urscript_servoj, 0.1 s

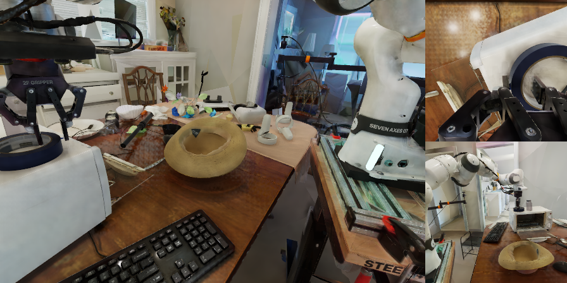R joints 48 61 -35 -54 31 108 52, 675 397 234, 0 0 -100, 54 84 0, 36. Camera 285 666 414, 24 -88 -42, -95 -30 7
servoj([0.8423, 1.0622, -0.6099, -0.9427, 0.5437, 1.8784, 0.9130])
rq_move(149)

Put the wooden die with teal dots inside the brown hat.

servoj([0.8430, 1.0505, -0.6120, -0.9423, 0.5379, 1.8567, 0.9143])
rq_move(151)
